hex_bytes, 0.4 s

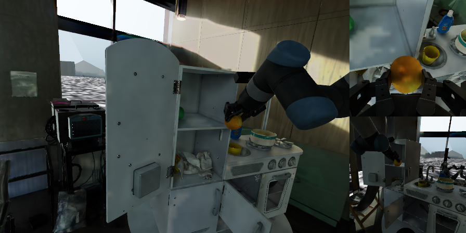R 234 121 608, -7 68 73, 99 -6 15, 47. Camera 780, 2 21 98, 100 -8 0

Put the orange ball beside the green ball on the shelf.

ABC5C09E8876A4D804A5A
